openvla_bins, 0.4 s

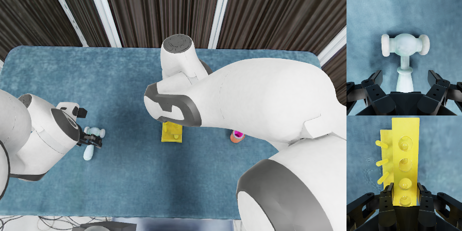R 16 -44 850, 2 39 92, 100 3 -3, 37. L -312 107 861, 20 41 89, 97 6 -25, 78. Camera 859, -1 -39 -92

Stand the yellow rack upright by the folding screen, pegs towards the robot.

128 111 86 128 128 128 1 130 115 97 133 108 154 234
